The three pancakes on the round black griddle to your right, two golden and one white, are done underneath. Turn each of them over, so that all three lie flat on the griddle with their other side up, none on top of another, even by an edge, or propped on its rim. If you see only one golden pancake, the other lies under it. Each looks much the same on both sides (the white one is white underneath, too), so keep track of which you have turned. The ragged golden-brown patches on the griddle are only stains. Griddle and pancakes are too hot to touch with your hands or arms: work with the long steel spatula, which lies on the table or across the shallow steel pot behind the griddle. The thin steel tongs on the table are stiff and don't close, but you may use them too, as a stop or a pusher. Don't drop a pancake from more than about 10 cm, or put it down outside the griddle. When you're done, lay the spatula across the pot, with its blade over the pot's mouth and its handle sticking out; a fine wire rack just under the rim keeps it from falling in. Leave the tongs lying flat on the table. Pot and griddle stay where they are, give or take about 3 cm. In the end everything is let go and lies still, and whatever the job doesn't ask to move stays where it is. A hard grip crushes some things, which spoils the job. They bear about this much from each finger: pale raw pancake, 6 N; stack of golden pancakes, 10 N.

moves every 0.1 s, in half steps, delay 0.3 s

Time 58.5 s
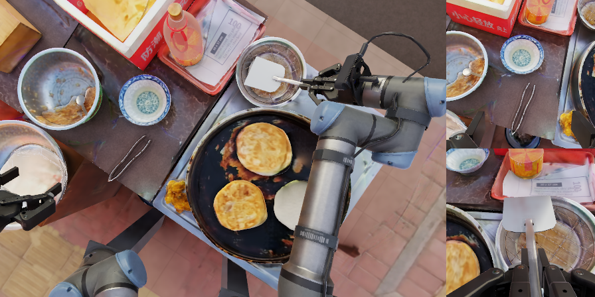C589 R552693297433569526542507590012 L406635236517588544594498466087

R506522511
R502504502
R502500500
hold
hold
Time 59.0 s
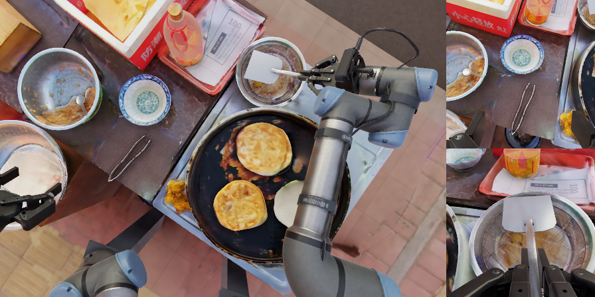C589 R554704306426563525536505593012 L406635236517588544594498466087

R502512502
R505524503
R505534505
R505534505
R503530506
R503524504
R504522501
R506522499
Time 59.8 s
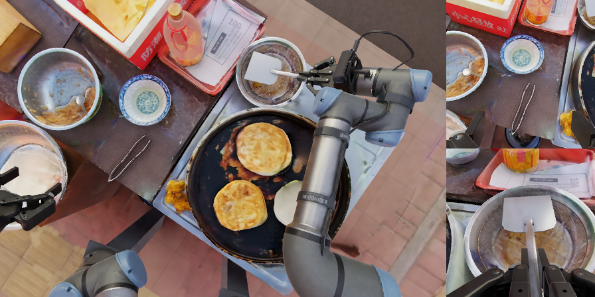C589 R554710306426563525536505593012 L406635236517588544594498466087

R506524497
R506522497
R504520497
R504518497
R504516497
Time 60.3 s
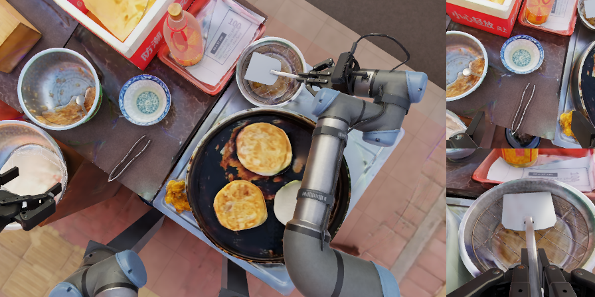C589 R555714306426563525536505593012 L406635236517588544594498466087

R504516497
R504516497
R504514497
R504512497
R504512497
